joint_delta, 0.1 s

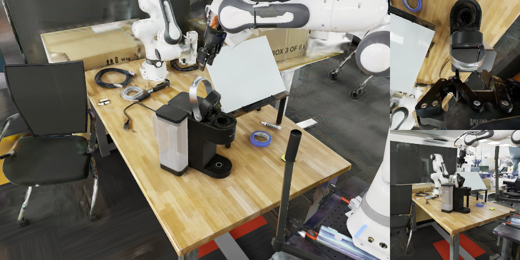R joints 10 15 1 -85 0 116 -6, 698 135 492, 27 7 -96, -26 96 0, 54. Camera -93 885 1017, 60 -53 -61, -66 -75 0

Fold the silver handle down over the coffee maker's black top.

R504590502614496476506459
